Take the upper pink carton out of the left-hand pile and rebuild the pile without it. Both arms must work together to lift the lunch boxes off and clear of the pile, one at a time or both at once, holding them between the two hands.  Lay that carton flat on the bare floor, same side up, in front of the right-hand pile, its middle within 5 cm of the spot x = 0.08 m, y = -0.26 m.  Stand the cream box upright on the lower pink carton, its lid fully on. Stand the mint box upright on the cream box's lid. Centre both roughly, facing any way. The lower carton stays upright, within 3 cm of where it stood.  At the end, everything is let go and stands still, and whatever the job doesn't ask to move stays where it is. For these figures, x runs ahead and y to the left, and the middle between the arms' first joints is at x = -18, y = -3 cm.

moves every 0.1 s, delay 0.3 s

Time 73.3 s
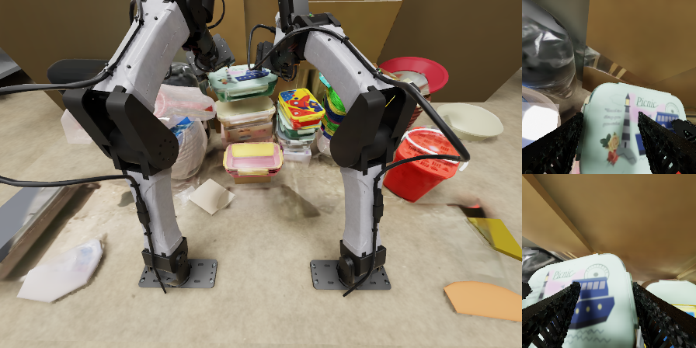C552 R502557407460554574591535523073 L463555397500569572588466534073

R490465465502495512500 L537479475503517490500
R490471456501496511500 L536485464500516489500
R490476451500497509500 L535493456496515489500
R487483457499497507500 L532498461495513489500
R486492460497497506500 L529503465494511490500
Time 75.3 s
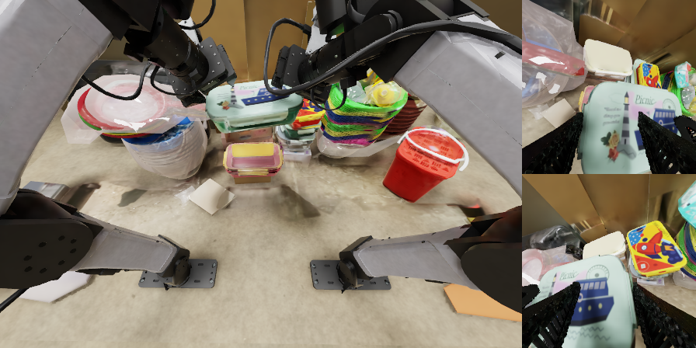C552 R514549346468558574591540509073 L474550342519575564590460520073

R487523480501505508500 L516521487503503491500
R488522484502506509500 L517520491505502490500
R487526483502507509500 L517525490505502490500
R487526482503507509500 L516525489505502490500
R487525484503508510500 L516524490506501490500
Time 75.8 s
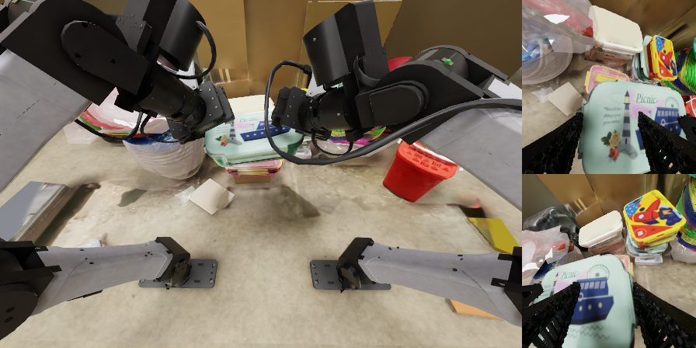C552 R513562331469560574592539506073 L474564327521578559591462517073

R487524486504508511500 L517523492506501489500
R488525489504509511500 L517526495506500489500
R488527492504509512500 L517527498506500488500
R488525495504509512500 L517526501506499488500
R488526500504509513500 L518527504506498488500
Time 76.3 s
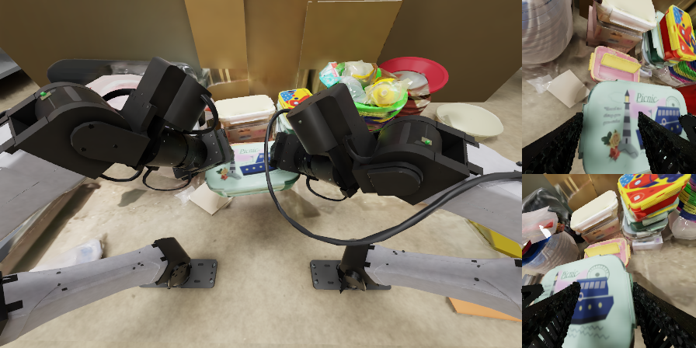C552 R513577319471560575592539504073 L473579317523578559592462513073

R489526503505509513500 L518527507506498488500
R489524505505508513500 L518525509507498488500
R488524506505507514500 L517526510507497487500
R487524508506507514500 L517526511507497487500
R487521508506506514500 L517523512507497487500
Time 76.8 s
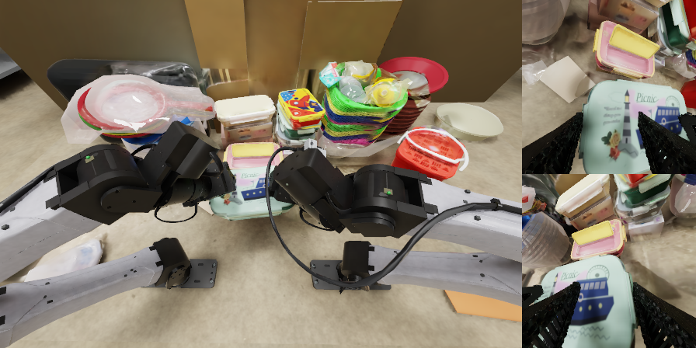C552 R513592315473560575592539502073 L473594313524578558592462513073

R487521508506506513500 L517522513507497487500
R487518509506506512500 L517519514508498487500
R486516509505506512500 L517515514508498487500
R486505510505506512500 L517504514508498488500
R486502510505505512500 L517500514508498488500
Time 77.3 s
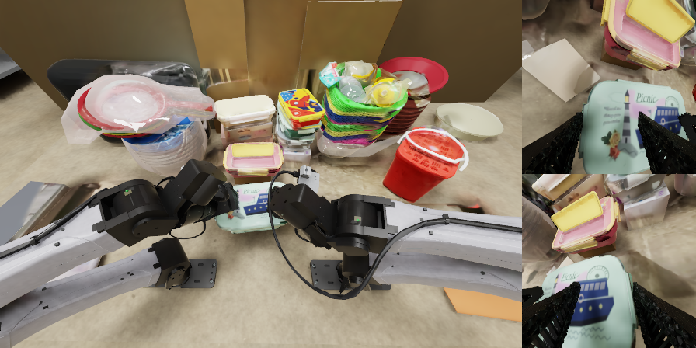C552 R513608314473559576591541501073 L473611311525578558591461513073

R487501510505505512500 L518498515508498487500
R487501509505504512500 L518500514508498487500
R487497509505504512500 L518496514508498487500
R487494509505504512500 L517493514508498487500
R486493509505504512500 L517493513507498487500
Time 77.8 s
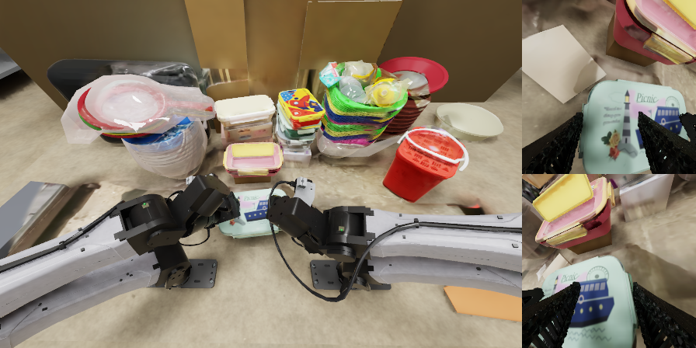C552 R513617314474559576592540500073 L473619311524577559591461513073

R485493508504504512500 L517496512506499488500
R485494507504503512500 L516499511505499489500
R484493507504503513500 L516501510504499489500
R484492507504503513500 L515502509503500489500
R483489507503502513500 L515500508503500489500
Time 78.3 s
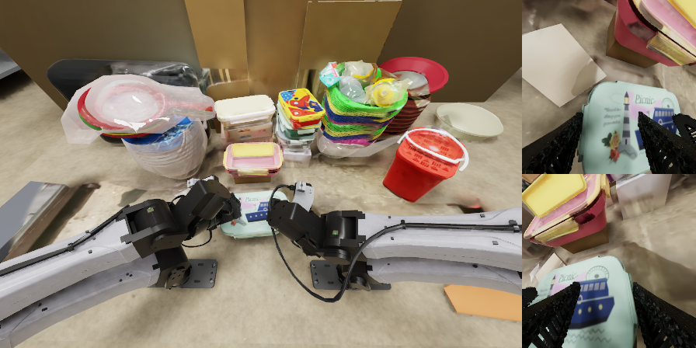C552 R513620315476558578592540499073 L473620313525575562590459513073

R483488506503502513500 L515499506502501490500
R483489505502502513500 L515498506502501490500
R483489505502501513500 L515498505502501490500
R483489505502501513500 L515498505502501490500
R483489505502501513500 L515498505502501490500
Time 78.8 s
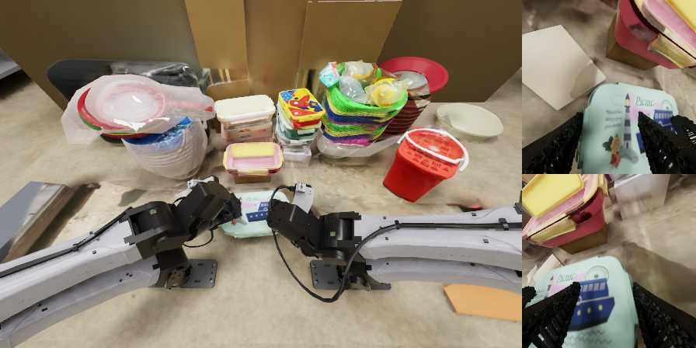C552 R513621315476557579592540499073 L473621314525574563590458513073

R483489504502501513500 L515498505502501490500
R483489504502501513500 L515498505502501490500
R491490504501502508505 L508499505501499494504
R499492504500502503505 L500500506500497499500
R508494504499503497508 L493501506499495503508
R517496504499503492505 L485502506499494507506
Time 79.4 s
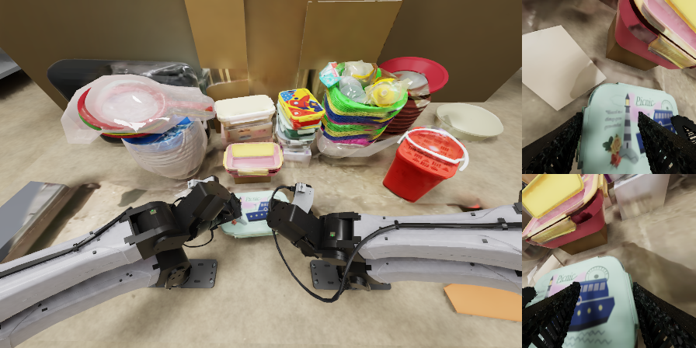C552 R513621315475557579591541499076 L473620314525573563590458513075

R531500508500506484514 L473505504498491513514
R544505512501508476511 L461509501497489519511
R540507512502508477506 L464509500496490518506
R532510508501506480500 L466512499496491516500
R522498504500503486500 L471501499497492514500
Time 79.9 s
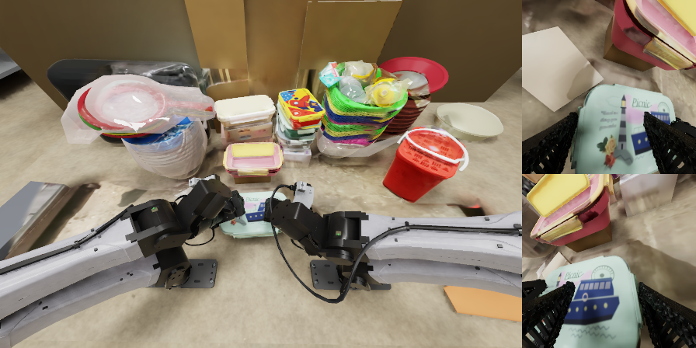C552 R513618315472558577591542501093 L474619314525573563590458513092

R519487504500503488500 L474490500498493512500
R518470505501504490500 L477473501498493511500
R520461505501505489500 L477464500497494511500
R523454507500506487500 L475457500496494512500
R526450508499506485500 L474454500495494513500
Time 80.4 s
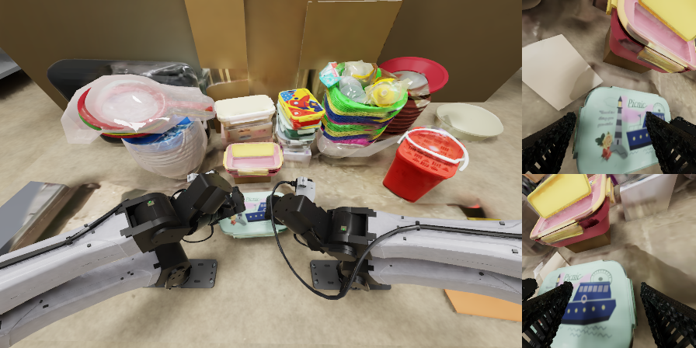C552 R512610316469558575590543504093 L475609315525573564590458514093

R528450511498506483500 L474455502493495514500
R529452513497505482500 L473457504492495515500
R529460523496504481500 L474463513490495516500
R526466531496503480500 L476467519489496517500
R523475541495502479500 L478474529488497517500
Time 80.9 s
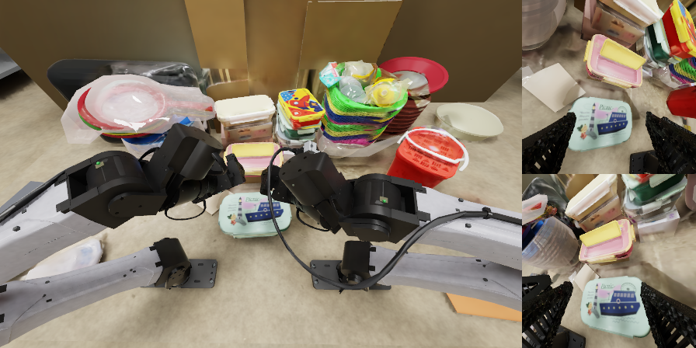C552 R510583318464554576587549506093 L476582319527570567587453514093

R518479546494499480500 L481480533487498516500
R515487545495498482500 L481490532488499515500
R512494541495498483500 L482497528488499514500
R511500537495498485500 L480501524489499513500
R512504527495500487500 L480508514489499512500
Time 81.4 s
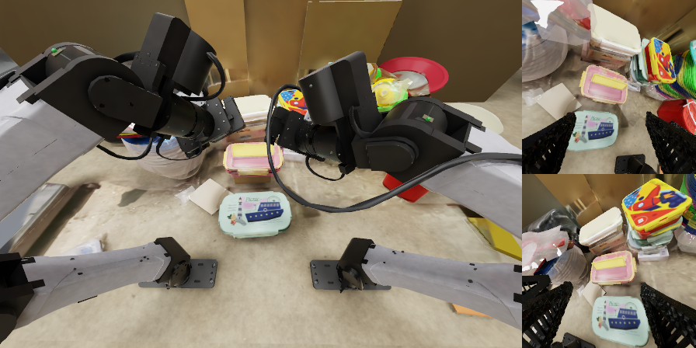C552 R512561337468556577590543507093 L477561336521574564589459518093

R513507531496501487500 L478511517490498512500
R512508536497502488500 L477512521490497512500
R511505545498503488500 L476508530491496511500
R513508537498504489500 L477513522491496511500
R510507539500504491500 L475516522491497511500
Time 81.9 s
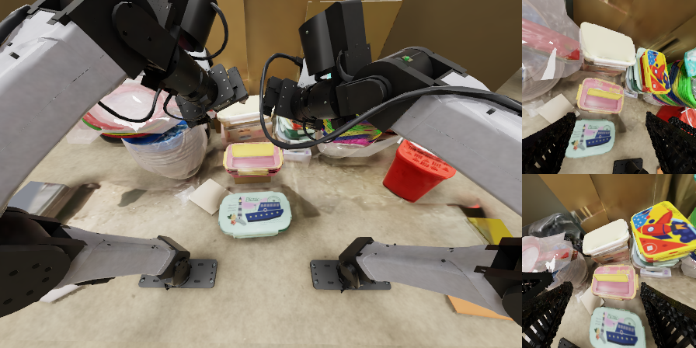C552 R510556348465556575591539514093 L477555347519575563590461518093

R509507543501504492500 L474518524492497511500
R507506553503504492500 L472516533493496511500
R509509544502505492500 L475519524492496510500
R509509544502505493500 L475518526493496510500
R509507547503505493500 L474517528494496509500
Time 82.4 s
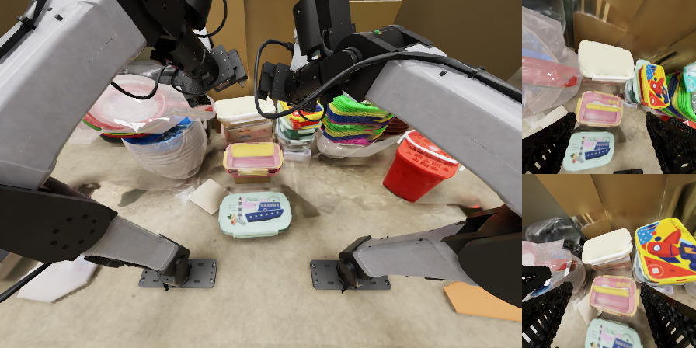C552 R506554361464555575592536518093 L475553360516575564591464519093

R508506556505506494500 L471515536495495509500
R510511546503506493500 L473519527494495509500
R510513546502506493500 L474520529494496509500
R509511549503506493500 L473519531495496509500
R508510556504506494500 L471517539496495509500
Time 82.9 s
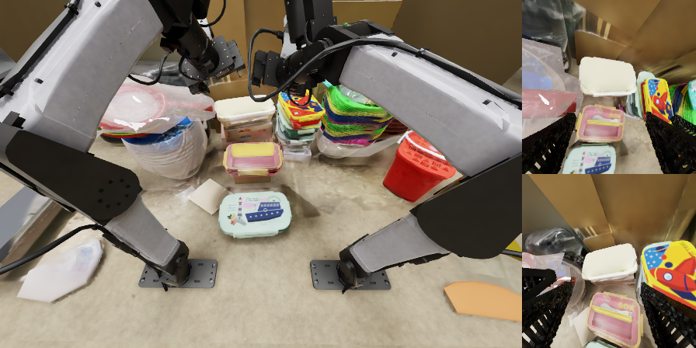C552 R502553374462551577591534523093 L472552372513575565592467520093

R512515546501506494500 L472521529494495509500
R512521542500506493500 L472526525492495508500
R512522538499506493500 L471528519491495508500
R510523538499506493500 L469529518491494508500
R512526536498507493500 L469532515489494508500
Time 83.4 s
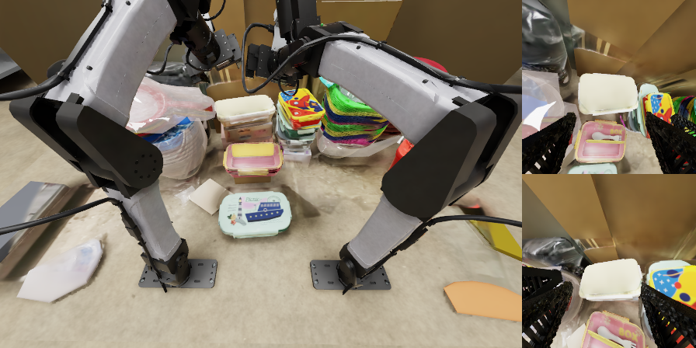C552 R499552386460546579591533527093 L471552383511573568593468519093

R515526532497507493500 L471532512489495508500
R515525528497507493500 L473532508489495507500
R516525526497507493500 L473533503488496507500
R516526524497508493500 L472533502488496507500
R516527524497508493500 L473533503488496507500
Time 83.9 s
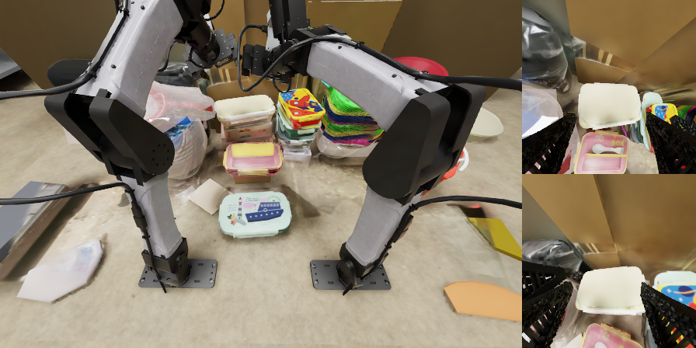C552 R495553393458545579590531530093 L468553391509572568593469521093

R516528524496508493500 L473534503487495507500
R516528524496508493500 L473533502487495506500
R518526522496508493500 L475532499488495506500
R519525519496508494500 L476531497488496506500
R520524518496508494500 L477530496488496506500
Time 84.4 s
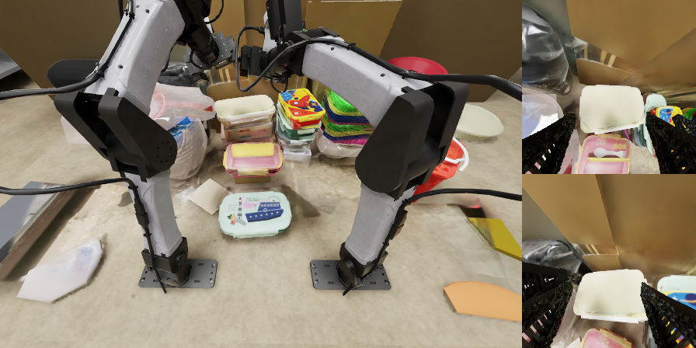C552 R493555396458545579590531530093 L467555393508573568593470522093

R519524517496508494500 L477529496488496506500
R519524517496508494500 L477530496488496506500
R519524517496508494500 L477530496488496506500
R518522515497507494500 L479527495489496506500
R516515511498506495500 L486520495492498504500
R512507505499505496500 L492512495495499503500
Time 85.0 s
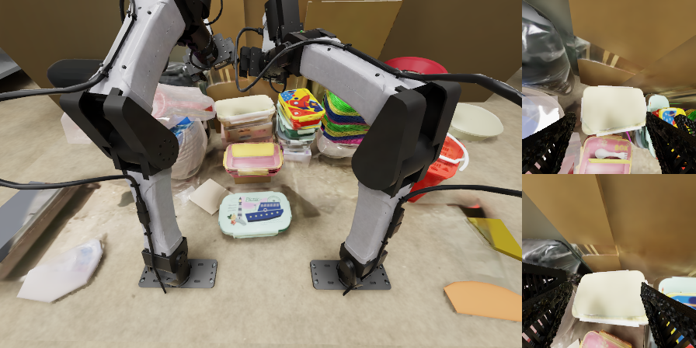C552 R493557397459546579591530530093 L464558393506576565593472524093

R506503501499503498500 L496507496497499502500
R503502499 L497503498
R501502498 L497501499
R500503498 L498500500
R500502498 L498499501
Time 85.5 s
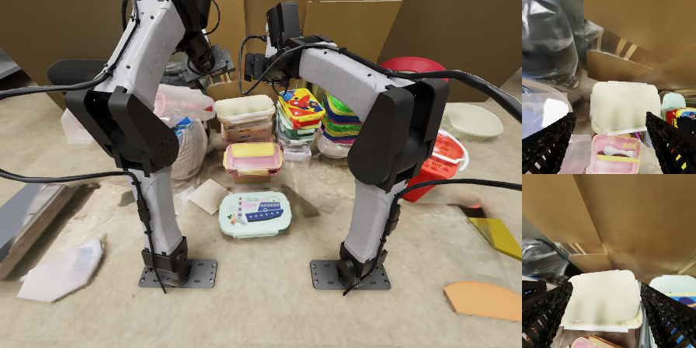C552 R497560400465548580593527524093 L462563392504580559593476527093

R499502499 L498497501
L499496501
L499497501
L500497501
L500497501
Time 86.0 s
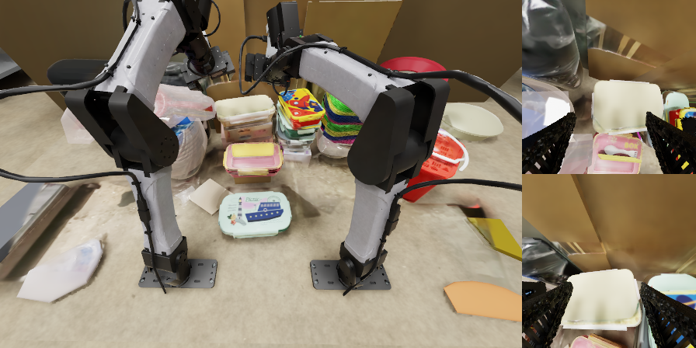C552 R498561400466549580593526524093 L461564392503581559593477528093

L500497501
L500497501
L500497501
L500497501
L500497501
L500497501
R503503498498501496460 L500497501
R507507496495502493460
R512512494492504487460
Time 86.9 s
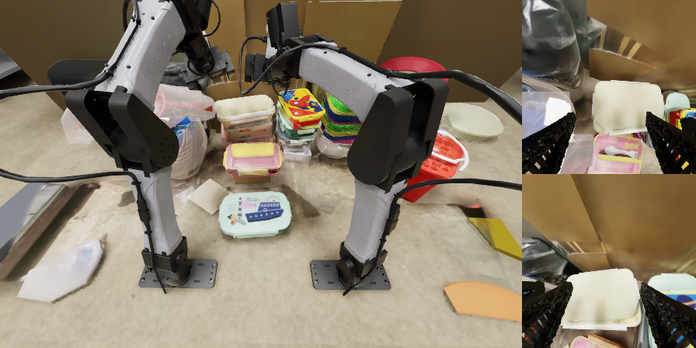C552 R498561400466550580594526524093 L461563392502581559593477528093

R518518492489505483460
R521523490487506480460
R522527488485506478475
R522529486484506477493
R520529484485505477500
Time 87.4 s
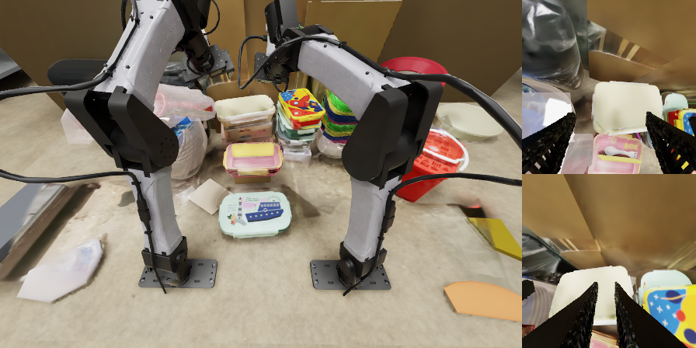C552 R502563400476560577597517517004 L461563392502580560593477528093

R516525484487504481500
R515522484488503483500
R514518487490503485500
R513516488491503485500
R512516488491502486500
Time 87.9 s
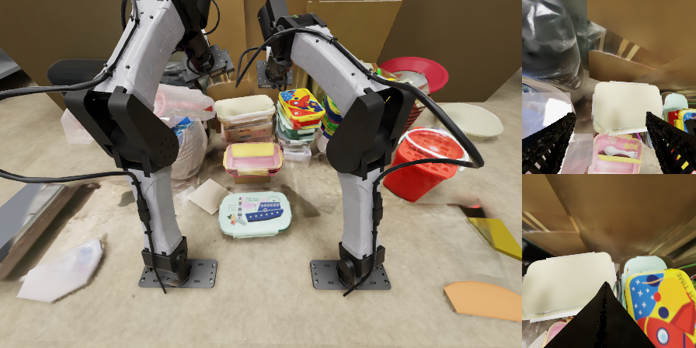C552 R506569398492572569599501511000 L461563392502580560593477528093

R509513489493501489500
R509513489493501489500
R509512490493501489500
R509512491493502488500
R507511491494501490500
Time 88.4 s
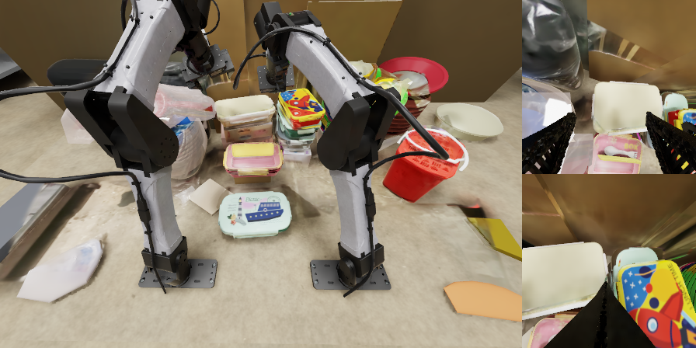C552 R510572396501577564599492508000 L461562392502580560593477528093

R506511490494500491500
R505508491496500493500
R504506493497500494500
R503505494497500495500
R502505494497499495500
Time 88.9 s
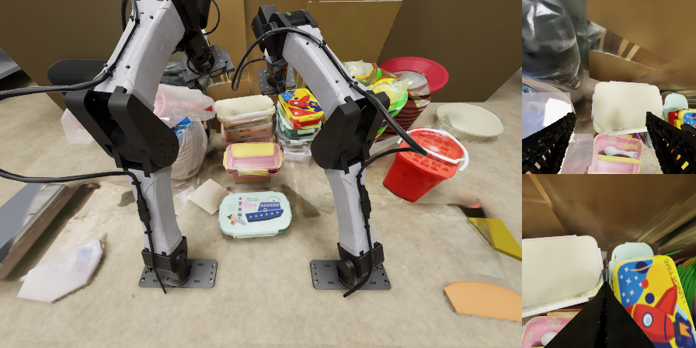C552 R511573395507579561599486507000 L461563392502580560593477528093

R501505496498499496500
R501504497499500497500
R501503499
R502503499
R501502499
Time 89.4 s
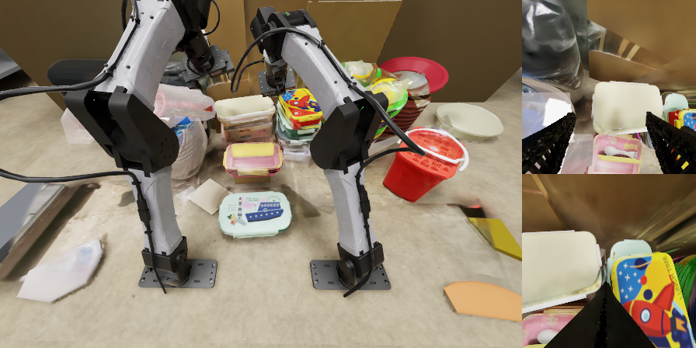C552 R511574394509580560598483508000 L461563392502580560593477528093

R500502499
hold
hold
hold
hold
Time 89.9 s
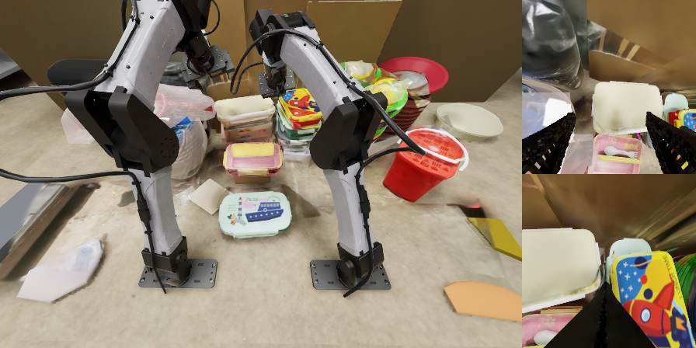C552 R512575394511580559598481508000 L461563392502580560593477528093

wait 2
R502503501503500496500
R504508502506501490500
R504509504509501489500
R501495510515501491500
R501479513517501496500
R499478514515500500500
R498481513512500502500
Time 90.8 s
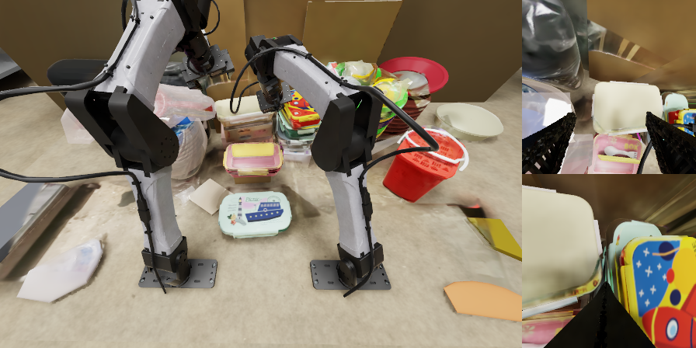C552 R513588391523580555594468509000 L461563392502580560593477528093

R498486510510500503500
R497487508509499504500
R496489507507499504500
R496492506506499504500
R496495506506499503500
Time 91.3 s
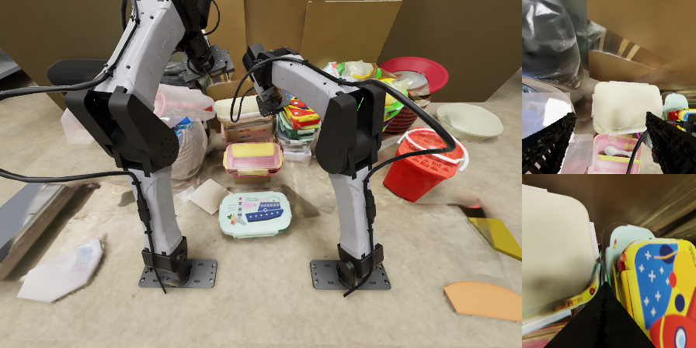C552 R514588393525575561593464505000 L461563392502580560593477528093

R496497506505499503500
R496497506504499503500
R496497506503499503500
R496497506503499503500
R496497506503499503500
